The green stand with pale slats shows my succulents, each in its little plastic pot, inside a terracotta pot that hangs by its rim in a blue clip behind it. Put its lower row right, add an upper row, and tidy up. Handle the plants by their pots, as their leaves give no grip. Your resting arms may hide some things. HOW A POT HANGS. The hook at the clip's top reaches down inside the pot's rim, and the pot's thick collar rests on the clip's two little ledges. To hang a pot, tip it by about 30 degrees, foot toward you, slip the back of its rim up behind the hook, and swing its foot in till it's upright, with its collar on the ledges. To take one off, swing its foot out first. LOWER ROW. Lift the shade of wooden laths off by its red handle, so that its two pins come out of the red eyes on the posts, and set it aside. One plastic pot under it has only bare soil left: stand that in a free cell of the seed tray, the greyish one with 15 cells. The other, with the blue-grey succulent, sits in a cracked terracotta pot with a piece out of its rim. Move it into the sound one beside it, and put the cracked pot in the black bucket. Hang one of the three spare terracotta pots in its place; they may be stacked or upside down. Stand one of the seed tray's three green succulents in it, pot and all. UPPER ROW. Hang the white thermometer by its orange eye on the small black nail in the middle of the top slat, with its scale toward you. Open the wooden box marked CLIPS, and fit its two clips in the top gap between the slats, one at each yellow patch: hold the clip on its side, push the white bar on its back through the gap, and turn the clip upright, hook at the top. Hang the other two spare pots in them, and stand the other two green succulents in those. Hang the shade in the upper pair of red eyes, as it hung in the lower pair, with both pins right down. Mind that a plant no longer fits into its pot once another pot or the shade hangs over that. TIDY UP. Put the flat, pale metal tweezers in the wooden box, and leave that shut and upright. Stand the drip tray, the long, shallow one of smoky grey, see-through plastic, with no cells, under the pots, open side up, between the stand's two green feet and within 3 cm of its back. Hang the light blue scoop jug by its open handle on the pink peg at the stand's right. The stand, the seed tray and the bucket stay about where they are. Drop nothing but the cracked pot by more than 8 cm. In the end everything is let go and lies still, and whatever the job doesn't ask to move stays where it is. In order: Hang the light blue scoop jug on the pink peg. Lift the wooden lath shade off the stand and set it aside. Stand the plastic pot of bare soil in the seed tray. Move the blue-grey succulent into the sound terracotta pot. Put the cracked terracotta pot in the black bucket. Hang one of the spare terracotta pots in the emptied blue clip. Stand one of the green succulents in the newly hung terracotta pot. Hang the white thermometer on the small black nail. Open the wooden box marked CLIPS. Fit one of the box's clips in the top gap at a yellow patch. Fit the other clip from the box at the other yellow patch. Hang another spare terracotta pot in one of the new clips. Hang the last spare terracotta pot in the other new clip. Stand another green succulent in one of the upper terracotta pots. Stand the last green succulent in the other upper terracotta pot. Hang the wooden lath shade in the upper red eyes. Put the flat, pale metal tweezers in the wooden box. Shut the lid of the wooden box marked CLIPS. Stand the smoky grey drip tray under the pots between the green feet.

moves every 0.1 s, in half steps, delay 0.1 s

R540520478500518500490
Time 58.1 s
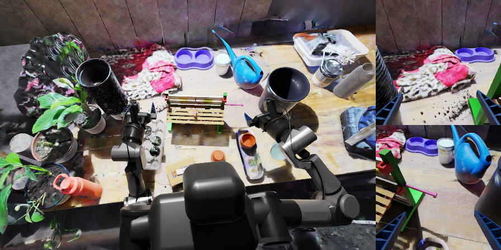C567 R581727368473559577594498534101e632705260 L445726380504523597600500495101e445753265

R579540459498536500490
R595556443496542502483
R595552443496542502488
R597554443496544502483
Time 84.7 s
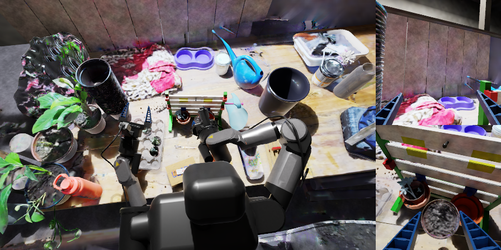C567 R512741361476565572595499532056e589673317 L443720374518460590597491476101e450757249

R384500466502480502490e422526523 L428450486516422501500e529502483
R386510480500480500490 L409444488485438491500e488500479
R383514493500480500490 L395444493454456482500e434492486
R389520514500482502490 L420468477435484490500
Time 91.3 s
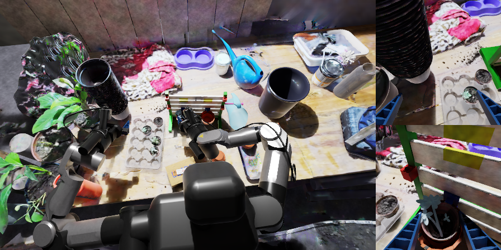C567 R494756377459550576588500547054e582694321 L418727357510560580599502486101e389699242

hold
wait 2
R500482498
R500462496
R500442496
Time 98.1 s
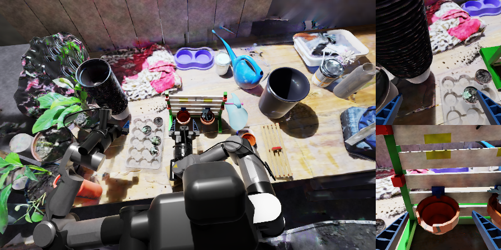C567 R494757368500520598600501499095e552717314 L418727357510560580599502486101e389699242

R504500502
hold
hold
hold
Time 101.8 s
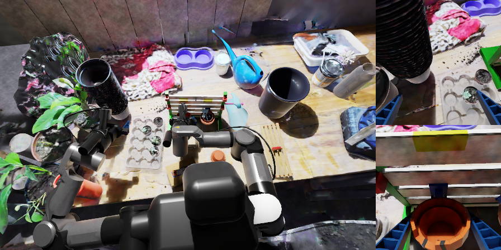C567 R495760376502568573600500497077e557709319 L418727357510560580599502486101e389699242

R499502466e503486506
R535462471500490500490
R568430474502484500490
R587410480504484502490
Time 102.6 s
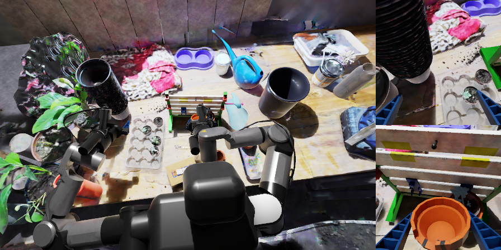C567 R516741365490569572599501513077e587695319 L418727357510560580599502486101e389699242

R591410506500494498490
R592412518498500496490
R593416526495506494490
R592420536491512493490
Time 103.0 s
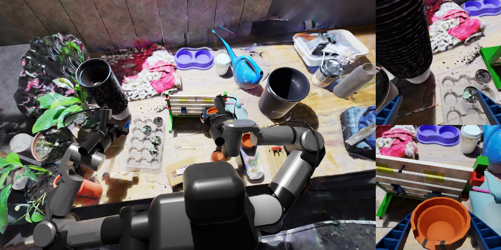C567 R535725366489571569599498517077e605681311 L418727357510560580599502486101e389699242

R592422544491514493490
R597430549491516493490
R601438549491520493490
R603452549494522497490
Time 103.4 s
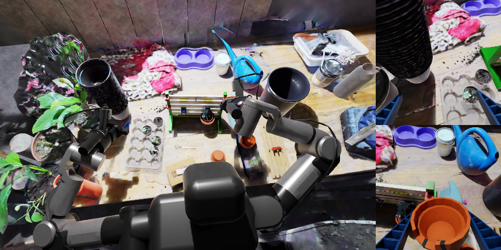C567 R555711374501577564599493508077e611673305 L418727357510560580599502486101e389699242

R605460549496520498490
R611478546496520500490
R611486546498522502490
R613500546500522504490
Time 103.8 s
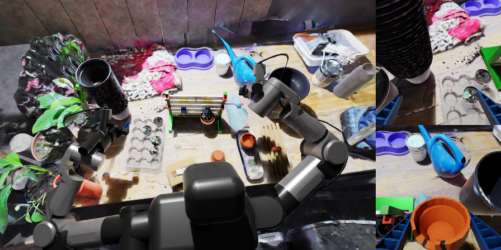C567 R576705384511579561599491494077e613671302 L418727357510560580599502486101e389699242

R615508546502522504490
R618514543502524504490
R616516542503524506490
R616516542505522506490
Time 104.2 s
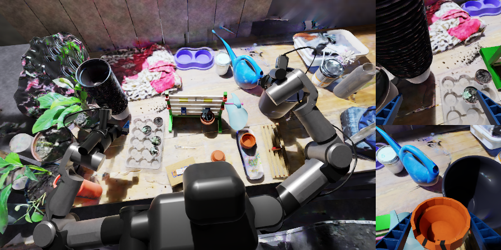C567 R596705392516578560598494481077e616672299 L418727357510560580599502486101e389699242

R616516544504522504490
R614522542502522504490
R604530541503520506490
R562562524500512504490
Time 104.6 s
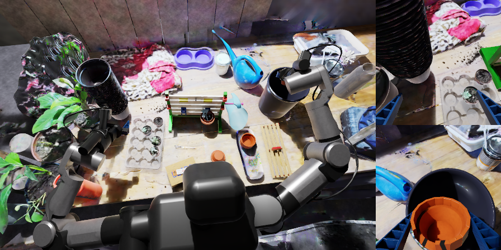C567 R622709402524577559593499464077e616674300 L418727357510560580599502486101e389699242

R523588508
R502606500
R502606498
R504564496
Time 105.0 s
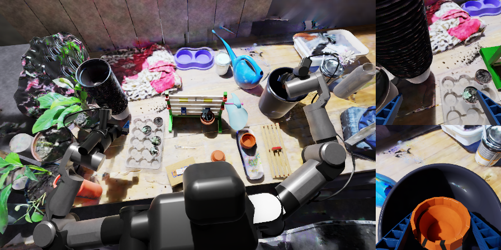C567 R628725405524577559592501461077e617679300 L418727357510560580599502486101e389699242

R502526496
Re500510502
hold
R494504501
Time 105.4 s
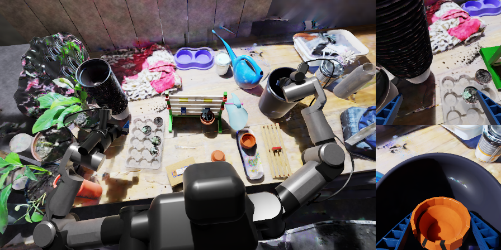C567 R629730404525577558592500460077e618682299 L418727357510560580599502486101e389699242

R496502500
R496500502
hold
hold
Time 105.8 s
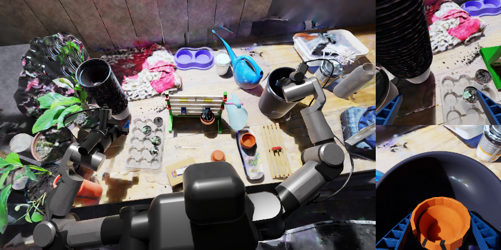C567 R628730404525577558592500461077e618683299 L418727357510560580599502486101e389699242

hold
hold
hold
hold
R500500500500502500521
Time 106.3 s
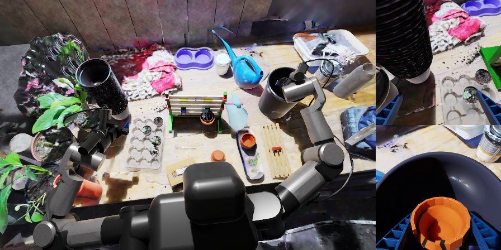C567 R628730404525577558592500461077e618683300 L418727357510560580599502486101e389699242

R500500500500502500521
R498500500500500500518
hold
hold
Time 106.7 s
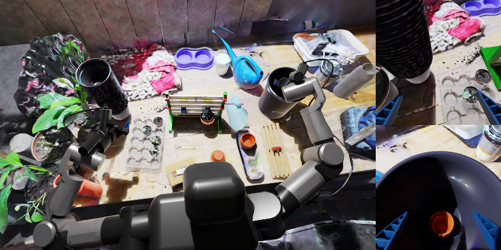C567 R628730404525577558592500460097e618683300 L418727357510560580599502486101e389699242

hold
hold
R500452500
R500404500
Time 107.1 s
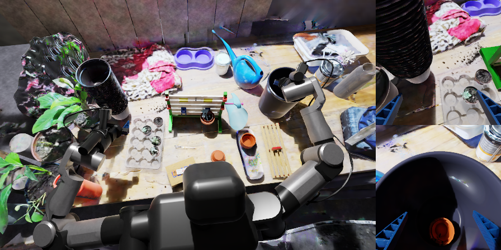C567 R628729404525578558592499460097e617682300 L418727357510560580599502486101e389699242

R484386499505510489500
R465400493506520477500
R434452480508526459500
R419490469511532447500
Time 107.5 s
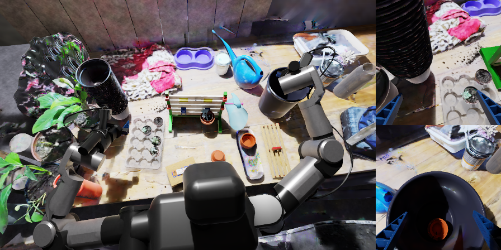C567 R627712402537574556588493452097e614677303 L418727357510560580599502486101e389699242

R409536452514502459500
R416554439522474474500
R445566421522462482500
R442574419519458486500
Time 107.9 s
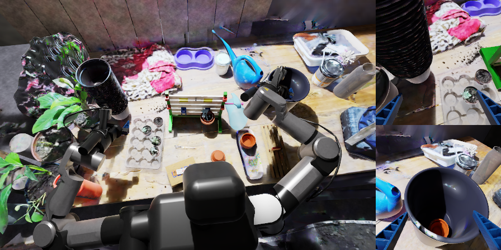C567 R609715392556550566582478447097e615680302 L418727357510560580599502486101e389699242

R442574419519458486500
R440574419519456486500
R442580415517458488500
R444582415517460490500
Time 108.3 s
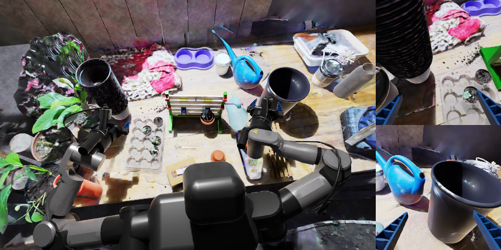C567 R596727378536531588593477470097e625684290 L418727357510560580599502486101e389699242

R450588412514462495500
R460592409510466499500
R471596406504472504500
R478600408501476510500
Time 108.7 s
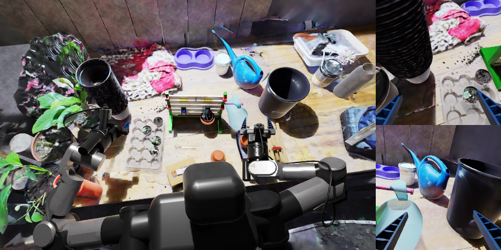C567 R585740362511517598597478493097e629692282 L418727357510560580599502486101e389699242

R488598409497480516500
R496600408494484519500e510540453
R502596409490486521500e508536453
R508596409488488525500
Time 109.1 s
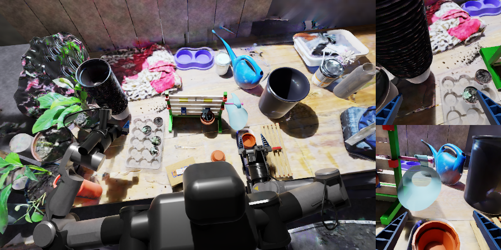C567 R581756346495516599599489506097e631699275 L418727357510560580599502486101e389699242

R507560445491494515500
R504526480
R500502498
hold
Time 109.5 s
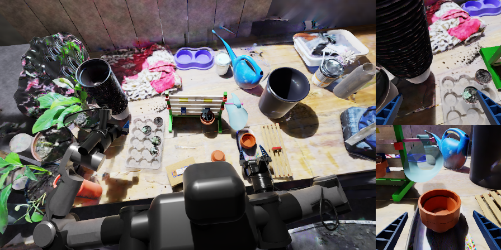C567 R582767335489520597599500512097e631703270 L418727357510560580599502486101e389699242

R498506522
R494512547500502498500
R493506551
R491502539
R497502532
